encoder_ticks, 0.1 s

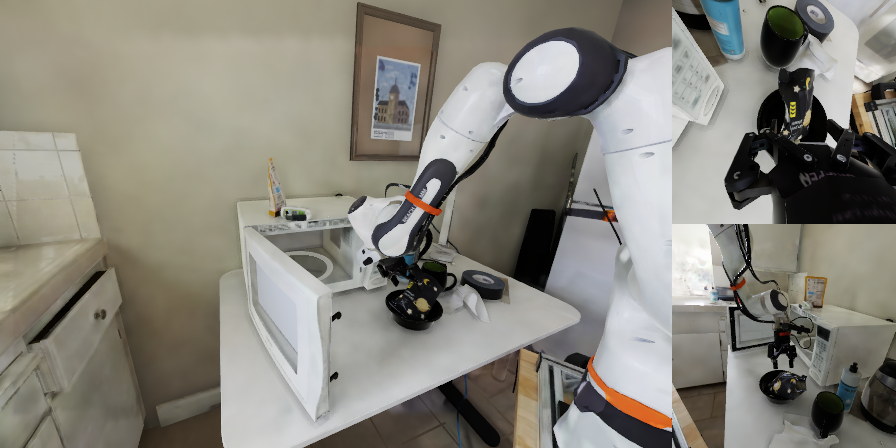R joints 2 21 -15 -127 -34 127 -72, 443 -211 114, -33 -47 -82, -94 17 28, 88. Camera 190 527 544, 58 -76 -29, -79 -61 3
2074,2285,1878,606,1663,3487,1232,88

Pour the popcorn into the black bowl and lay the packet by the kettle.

2056,2315,1867,585,1641,3540,1248,88
